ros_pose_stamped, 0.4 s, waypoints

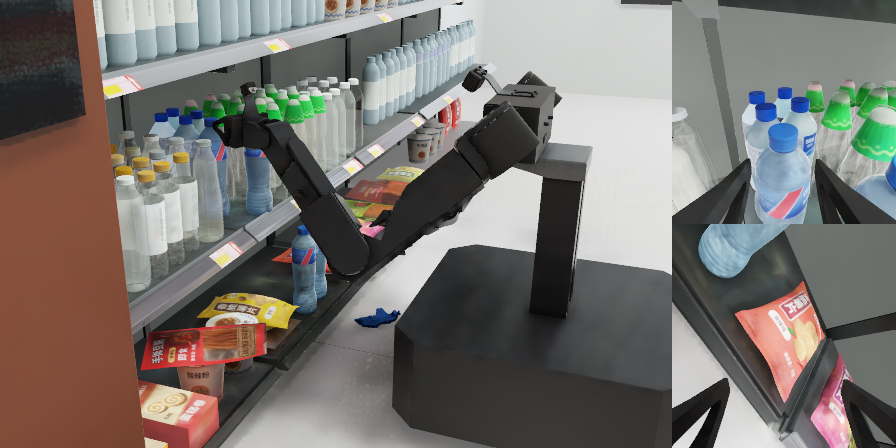R 420 -319 139, 88 8 -47, 45 -47 76, 87. L 626 176 570, 92 -38 0, -38 -92 0, 49. Camera -232 1668 950, 34 -87 -34, -93 -37 0
right_pose: {position: {x: 0.4204, y: -0.3187, z: 0.1392}, orientation: {x: 0.724, y: 0.458, z: 0.459, w: 0.234}}
right_gripper: {position: 0.0870}
left_pose: {position: {x: 0.6258, y: 0.1762, z: 0.5696}, orientation: {x: 0.693, y: -0.137, z: 0.694, w: 0.139}}
left_gripper: {position: 0.0486}

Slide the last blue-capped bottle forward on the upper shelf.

right_pose: {position: {x: 0.4203, y: -0.3187, z: 0.1391}, orientation: {x: 0.724, y: 0.458, z: 0.459, w: 0.235}}
right_gripper: {position: 0.0883}
left_pose: {position: {x: 0.6674, y: 0.1590, z: 0.5696}, orientation: {x: 0.693, y: -0.138, z: 0.694, w: 0.139}}
left_gripper: {position: 0.0499}
